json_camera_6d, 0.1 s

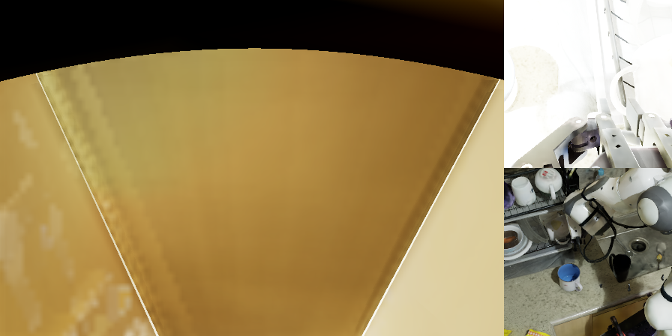R -175 457 1360, -35 91 23, -93 -35 -4, 23. Camera 1510, 0 -77 -64
{"arm": {"position": [-0.175, 0.457, 1.360], "rotation": [-0.043, 0.225, -0.973, -0.935, -0.353, -0.040], "gripper": 0.023}}

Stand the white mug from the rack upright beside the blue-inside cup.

{"arm": {"position": [-0.175, 0.457, 1.360], "rotation": [-0.044, 0.226, -0.973, -0.934, -0.355, -0.041], "gripper": 0.024}}
